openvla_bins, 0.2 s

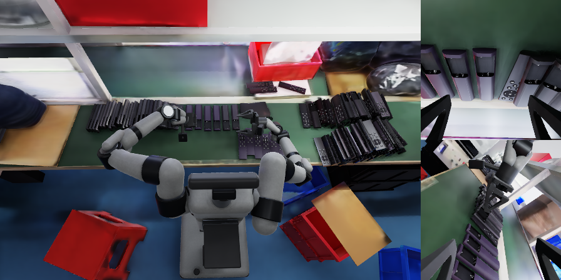R 140 -80 1184, -100 2 -1, -1 -91 -41, 80. L -133 -89 1248, -1 12 99, -100 2 -1, 80. Camera 1194, 1 -45 -89

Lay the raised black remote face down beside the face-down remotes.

done
